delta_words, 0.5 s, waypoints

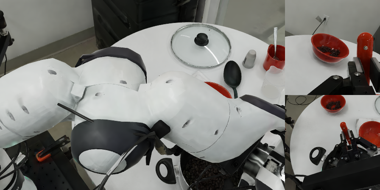R 159 806 501, -64 21 74, 65 -36 67, 15. Camera 1072, 0 81 59, 100 0 0

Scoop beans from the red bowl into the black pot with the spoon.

R left 90 down 30 away 40 tipnear 6 ccw 17 tipright 20 close 15
